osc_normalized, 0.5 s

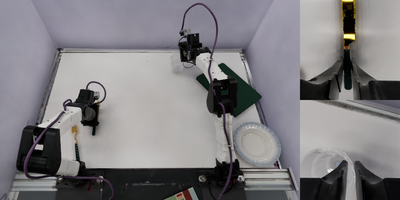R 627 -183 95, 74 17 -65, 23 -97 2, 10. L 260 276 20, 37 0 -93, 0 -100 0, 13. Camera -166 6 953, 51 0 -86, 0 -100 0

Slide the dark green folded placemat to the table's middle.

[-0.002, 0.003, 0.000, 0.005, 0.003, 0.006, -0.06, 0.000, 0.006, 0.000, 0.000, 0.002, 0.005, -0.27]
